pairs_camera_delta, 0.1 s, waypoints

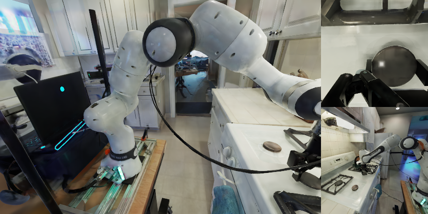R 478 235 417, 4 93 37, -97 -4 23, 67. Camera 431, -7 -92 -39

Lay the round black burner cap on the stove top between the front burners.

position x=+4 y=+16 z=+16 rotation rx=+1.6 ry=-0.5 rz=-1.7 grip=-39
